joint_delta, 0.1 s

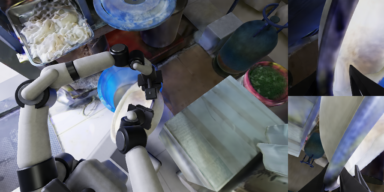R joints -136 39 -90 -115 -13 -33 -64, 334 5 738, 58 -18 -79, -15 93 -32, 13. L joints -101 44 -81 -81 34 -25 -80, 431 49 704, -13 -37 -92, -65 73 -21, 37. Camera 216 -51 1324, 26 19 -95, 58 -81 0

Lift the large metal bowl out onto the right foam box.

R500500501500500499500487 L497505528528521489454513
